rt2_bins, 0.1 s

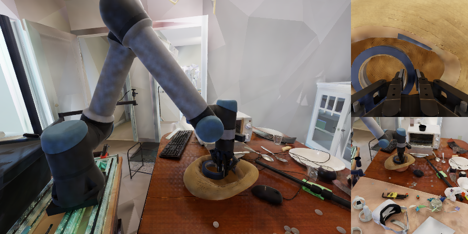R 540 -28 96, -5 -5 -100, 38 -92 3, 19. Camera 230 -480 492, 23 93 -27, 97 -26 -5

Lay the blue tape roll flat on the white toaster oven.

0 128 129 132 128 128 128 254
